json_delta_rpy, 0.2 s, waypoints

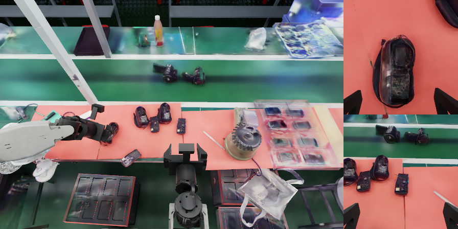R 449 -241 205, 93 1 -36, 2 -100 1, 89. L 559 108 94, 42 -12 -90, -28 -96 0, 78. Camera 229 -206 766, 53 2 -85, 3 -100 0

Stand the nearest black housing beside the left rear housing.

{"right": {"position": {"x": 0.0, "y": 0.1, "z": 0.0}}, "left": {"position": {"x": -0.1, "y": -1.4, "z": -2.3}, "rotation": {"roll": -0.1, "pitch": 0.6, "yaw": 0.0}, "grip": 0.88}}
